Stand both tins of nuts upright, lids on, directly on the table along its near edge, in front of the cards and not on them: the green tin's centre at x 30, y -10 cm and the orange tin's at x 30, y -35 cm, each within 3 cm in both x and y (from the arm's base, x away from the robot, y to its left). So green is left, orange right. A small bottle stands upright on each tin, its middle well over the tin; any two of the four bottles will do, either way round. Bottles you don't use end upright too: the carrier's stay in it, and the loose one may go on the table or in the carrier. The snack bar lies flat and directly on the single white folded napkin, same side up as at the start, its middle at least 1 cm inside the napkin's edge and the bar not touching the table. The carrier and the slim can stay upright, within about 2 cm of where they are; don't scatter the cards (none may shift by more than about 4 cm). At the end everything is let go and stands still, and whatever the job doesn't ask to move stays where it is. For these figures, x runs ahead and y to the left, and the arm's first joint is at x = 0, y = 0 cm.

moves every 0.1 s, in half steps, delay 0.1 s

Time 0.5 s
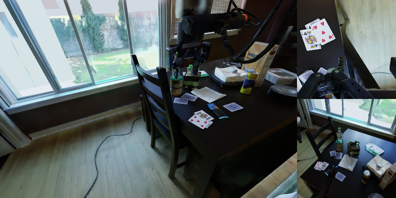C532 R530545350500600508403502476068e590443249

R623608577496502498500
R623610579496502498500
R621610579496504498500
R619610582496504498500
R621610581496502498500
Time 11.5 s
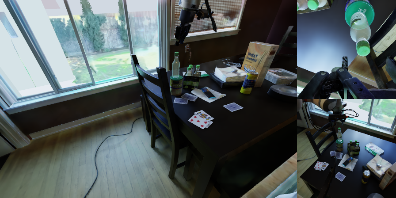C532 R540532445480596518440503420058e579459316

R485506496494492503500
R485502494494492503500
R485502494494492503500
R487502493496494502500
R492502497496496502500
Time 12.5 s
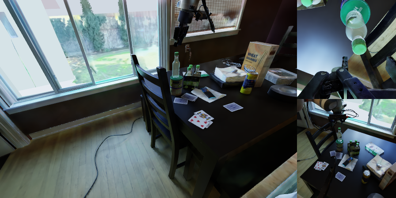C532 R538533445478597514443499418058e578461318

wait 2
R502512500500500500492
R502522502500500500492
R503544506500500500494
R501564510
R499566512
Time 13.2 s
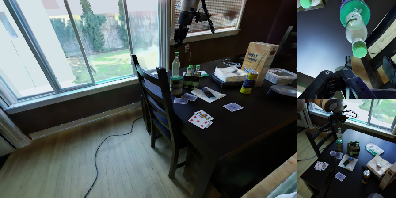C532 R539536445479597513443498418050e578462319

R495562513
R493550513506500501500
R493538511506500501500
R495522507506500501500
R496512504506500501500
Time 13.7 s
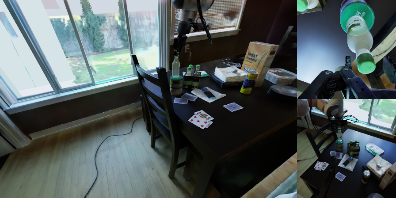C532 R538546446479597512444497417050e578465322

R498506504506502501500
R498502502506502501500
R498502502506502501500
R500504502506502499500
hold
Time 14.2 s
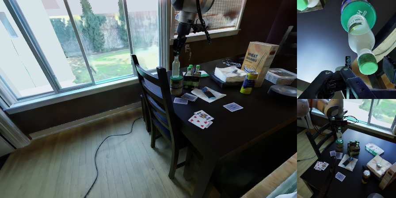C532 R538547447478597513443498418050e578465323

R502500496
R501496494
R503494494
R503494494
R502496496
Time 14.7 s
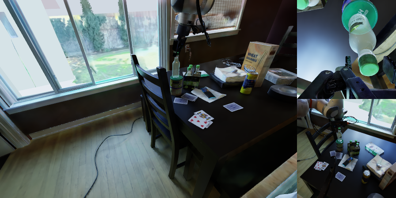C532 R537547447478597514443499418050e578464322

hold
hold
hold
hold
hold
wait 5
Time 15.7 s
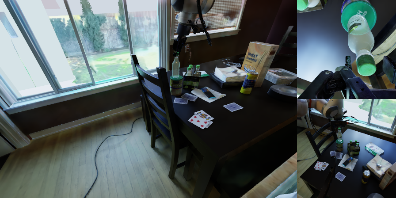C532 R538547446479597514443500418050e578464321

hold
hold
hold
R498500504500500502460
R498500504500500502460
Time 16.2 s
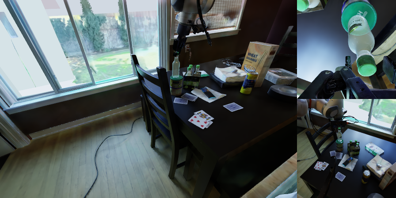C532 R538547446479597514443500418048e578464321

R498500502500500502460
R498500502500500502464
R498500502500500502474
R498500502500500502475
R498500502500500502475
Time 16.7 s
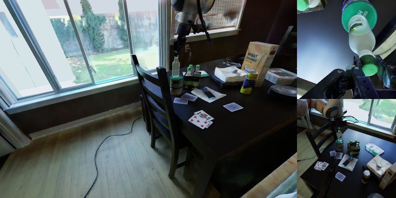C532 R538547447479597515443500418026e578464321

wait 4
R498488500
R498474500
R505452491
R512430481
R533440448498496500490
R549456414496494498490
R571486376496490498490
R588510344496486498490
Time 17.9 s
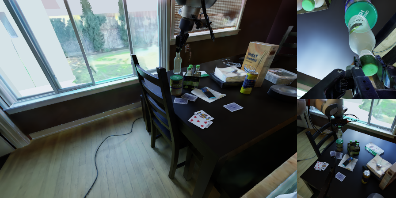C532 R542541445478596516442500418026e580460317

R598522328498484498490
R603528320500482498490
R603528316502482498490
R601528316504482498490
R601528318504482498490
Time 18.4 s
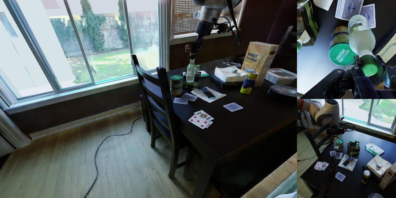C532 R558547421476597511449498414026e584449300

R601528320504482498490
R602526324506482499490
R600526328506482499490
R596526331506482499490
R594526331506482499490
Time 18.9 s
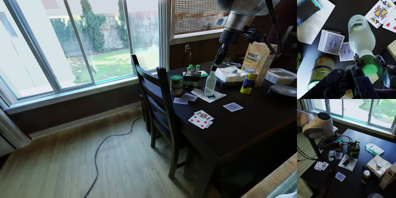C532 R577556393476597508457497410026e586443280

R591526333506484501490
R589526336506484501490
R582530346508488503490
R575536357508490501490
R554552388508492501490
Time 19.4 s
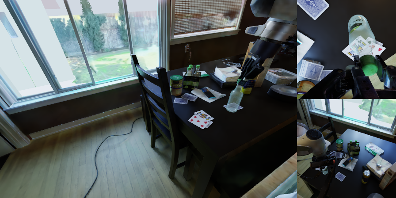C532 R596564367475597506463497407026e586442263

R537568414506492499490
R518562446506492497490
R507554467504492500490
R498540484504494500490
R495532492504494502490
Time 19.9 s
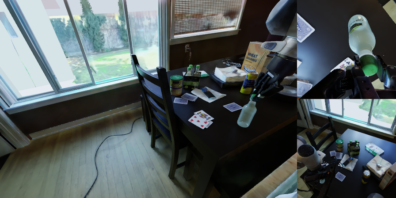C532 R603576354476597508464499407026e587442259

R494520497504494502490
R492510497502494504490
R492504497502494504490
R491504495502494504490
R491504495502494504490
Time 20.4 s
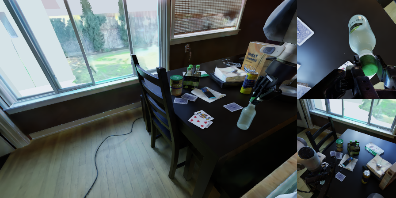C532 R603578354477597508464499407026e588442262

R491504495502494504490
R491504495
R493504495
R493504495
R495504494
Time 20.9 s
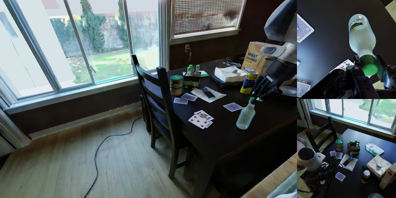C532 R603578354475596509466500406026e589442261

R495504494
R495502494498500500540
R495502494498500500540
R497500494498500500540
R500496498500502500540
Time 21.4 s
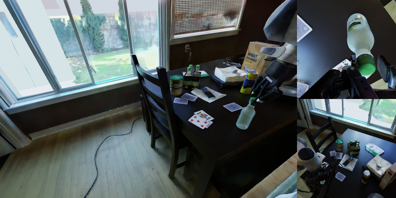C532 R602579353475596508467499406040e589442261

R508478503502502498540
R515462504502502498534
R517432506502500498525
R521406506502500498515
R505406524501494494506
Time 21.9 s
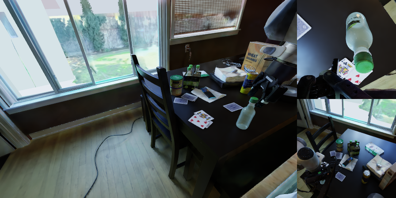C532 R601577354474596509468500405085e588442260

R488418539503490492500
R460446563508474481500
R438472581511460473500
R428488594514448466500
R429498602516440464500
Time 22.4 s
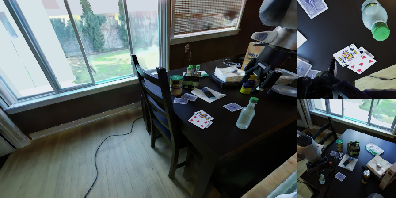C532 R594567363480597512484509402088e587442256

R435504606518436462500
R439506609520434462500
R440506611520434464500
R438506611520434464500
R436504614520432464500
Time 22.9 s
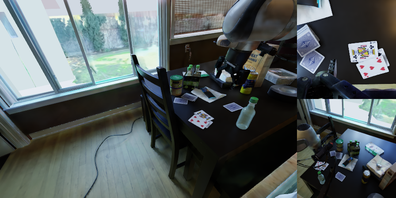C532 R579568379496598520528520406088e585442268

R434504614522432463500
R432504616522432465500
R430504616522434465500
R430504616523438467500
R428504618523440467500
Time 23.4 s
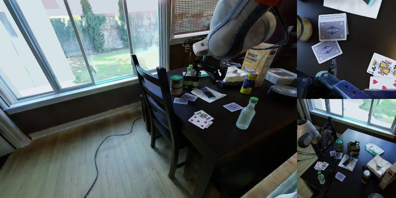C532 R565570395506594534572520434088e583443283

R429504620523440467500
R427504623525440469500
R419504629525442469500
R416506638525442471500
R419520640522456478500
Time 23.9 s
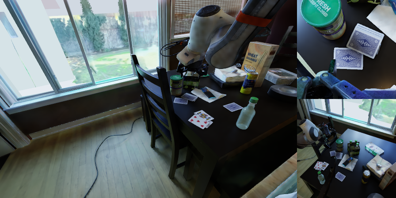C532 R550572412507587549596508473088e581449298

R425532641518468484500
R448542618513482491500
R472546598510494495500
R494528571508500499500
R504508552508504499500
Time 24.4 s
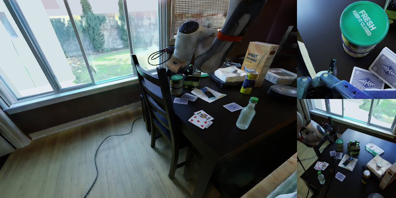C532 R538580427504583555600499494088e577458314

R506490540508504501500
R508480533508506501500
R507480529508506501500
R509482527508506501500
R508486521506504501500
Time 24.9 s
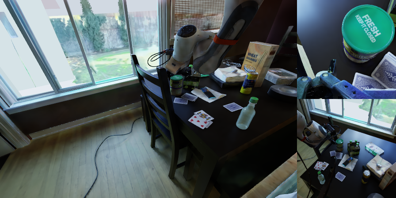C532 R537581431504583556600499494088e576460317

R507492513
R505498508
hold
hold
hold
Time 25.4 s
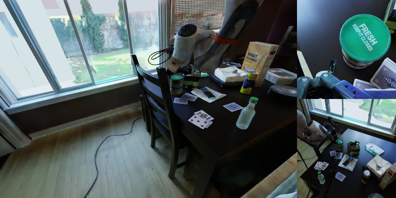C532 R538580433505581558600500492088e576461317

hold
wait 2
R502512500
R502526502
R503550506
R501568510
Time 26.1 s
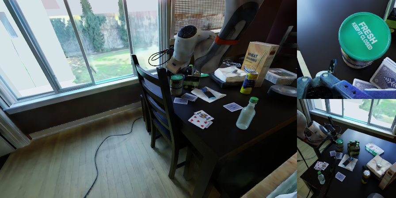C532 R539582433505581558600499492088e576462319

R496572521
R491570531
R488552539
R487538546
R487524548
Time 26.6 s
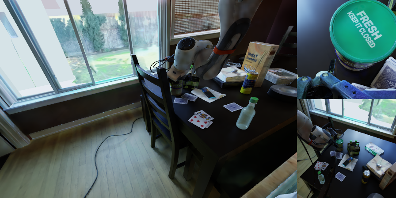C532 R541593436506582557600499491088e575469325

R489514549
R491510545
R493510543
R495508531
R494506519
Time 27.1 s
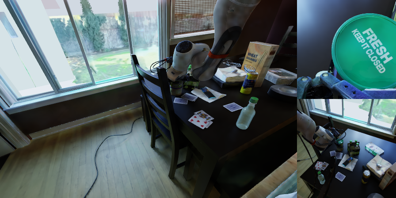C532 R540596444506581559600500490088e574474330

R495504509
R494502503
R494502501
R494502501
R494502501
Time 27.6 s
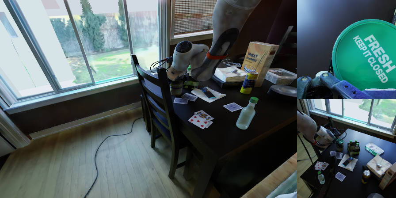C532 R540596446506581558600500491088e575475331

R496502500
hold
hold
hold
R500500500500500500460
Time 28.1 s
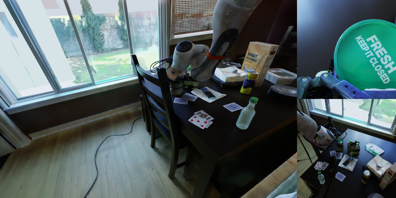C532 R540596446505581558600500492088e575476331

R500500500500502500460
R500500500500502500460
R500500498500500500460
R500500498500500500460
R500500498500500500460
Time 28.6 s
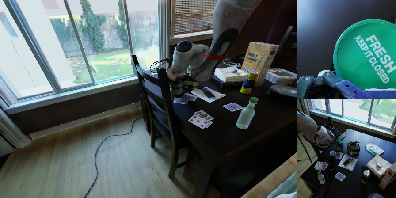C532 R540596446505581558600500492084e575476331

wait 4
R500488498
R500474498
R507450489
R514428480500502498490
R537428452502508498490
R558438423502512496490
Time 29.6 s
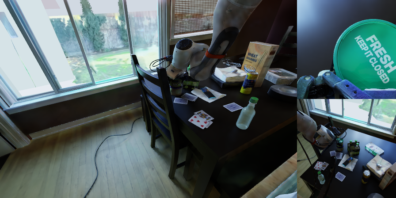C532 R539593446503582558600502492084e576474330

R582460387500528496490
R598476361500540496490
R604484342502552496490
R603486334503558494490
R596482329505562493490
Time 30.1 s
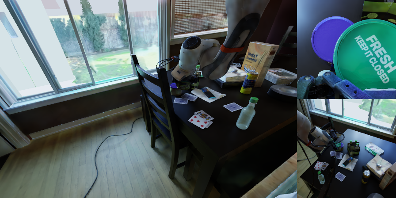C532 R551593428513583554597501475084e577464321

R592478327505564493490
R588476328507564493490
R586476328509564493490
R580476324510564495490
R573478323508564495490
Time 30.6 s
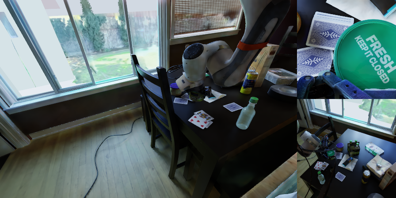C532 R564598399533584544581499442084e576454308

R565478322508564495490
R559478323510564495490
R551480323509558493490
R545480324509550493490
R539486341509536493490
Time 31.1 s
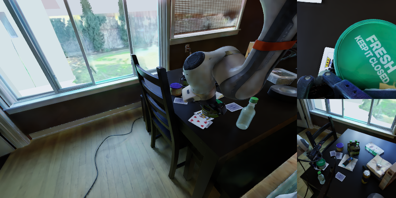C532 R572601367547584528555497416084e576449298

R535492357511526493490
R531514396511516493490
R528534427511510493490
R524536465512506495490
R519538488510504495490
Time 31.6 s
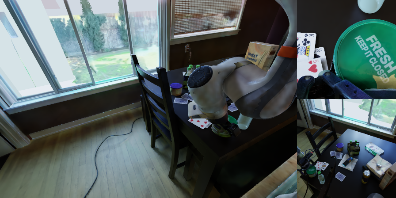C532 R575607344551583522544497410084e575447293

R514532500510504495490
R509528509510502497490
R508514515510502497490
R508506515508502497490
R500500500500500500490
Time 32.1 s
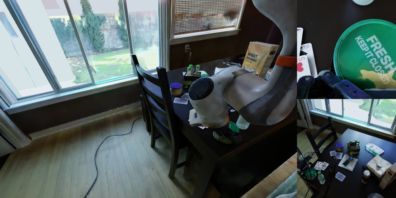C532 R576612341552583522543497410084e572450299

hold
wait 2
R500498500500500500514
hold
hold
R500496500
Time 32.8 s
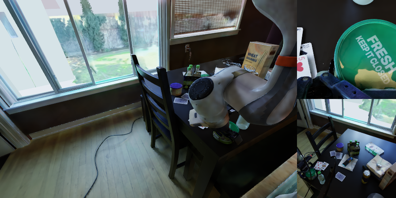C532 R576612341551583522543497410088e572450299

R489494495
R475492489
R451474477
R434458469
R438422481504496498500
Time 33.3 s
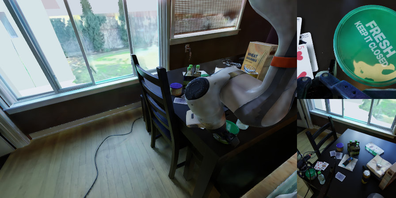C532 R570612338550584520542496409089e572449297

R451388495506492495500
R469382533507482493500
R483386562509474493500
R491414602510458495500
R492442632508446495500
